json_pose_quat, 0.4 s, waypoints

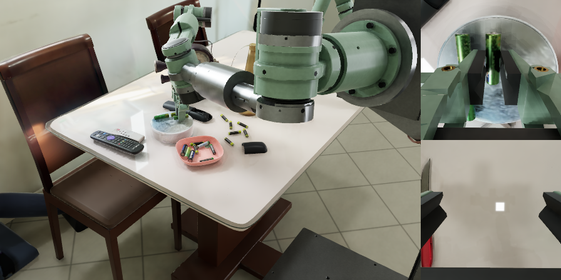R 401 -445 116, 26 1 -96, 1 -100 -1, 75. L 574 15 67, 6 -4 -100, -83 55 -7, 13. Camera -232 934 777, 50 -67 -55, -80 -60 0
{"right": {"position": [0.401, -0.445, 0.116], "rotation": [0.004, -0.991, -0.002, -0.133], "gripper": 0.075}, "left": {"position": [0.574, 0.015, 0.067], "rotation": [0.015, -0.474, 0.880, -0.032], "gripper": 0.013}}

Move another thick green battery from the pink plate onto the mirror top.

{"left": {"position": [0.572, 0.015, 0.074], "rotation": [0.013, -0.474, 0.880, -0.031], "gripper": 0.023}}
